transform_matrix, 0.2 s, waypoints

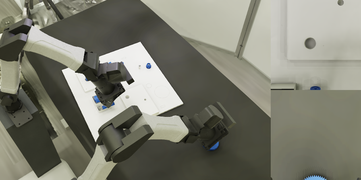R 495 -349 29, 71 -14 -69, -20 -98 0, 29. L 288 9 35, 33 -10 -94, -22 -98 3, 12. Camera -62 -598 1098, 37 45 -81, 78 -63 0
right matrix: 0.680 -0.196 0.707 0.495 -0.135 -0.981 -0.141 -0.349 0.721 0.000 -0.693 0.029; gripper: 0.029
left matrix: 0.919 -0.217 0.329 0.288 -0.193 -0.976 -0.103 0.009 0.343 0.032 -0.939 0.035; gripper: 0.012

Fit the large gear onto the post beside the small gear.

right matrix: 0.680 -0.194 0.707 0.495 -0.134 -0.981 -0.140 -0.349 0.720 0.000 -0.694 0.029; gripper: 0.000
left matrix: 0.921 -0.210 0.329 0.278 -0.197 -0.978 -0.074 0.019 0.337 0.004 -0.941 0.031; gripper: 0.000
